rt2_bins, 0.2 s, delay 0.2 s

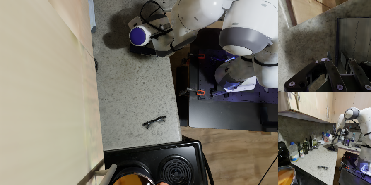R 452 -224 31, -14 -47 -87, 12 86 -49, 26. Camera 474 272 1036, 1 -15 -99, -100 -5 0

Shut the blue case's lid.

0 128 128 128 129 129 129 254
